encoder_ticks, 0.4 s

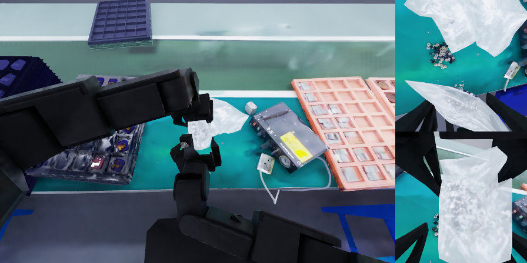R joints -7 2 68 -85 24 -69 48, 462 6 123, 93 -15 -33, -7 -97 24, 87. L joints 55 -17 -79 96 87 67 -62, 512 5 152, -1 -24 -97, -8 -97 24, 64. Torso joints 11. Base. Camera 221 22 603, 50 -3 -87, -5 -100 1
1972,2069,2825,1075,2320,1260,2591,87,2668,1853,1154,3140,3038,2812,1342,64,11,0,0,2048

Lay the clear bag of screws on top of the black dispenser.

1973,2065,2808,1078,2322,1273,2581,78,2668,1853,1154,3140,3038,2812,1342,54,11,0,0,2048
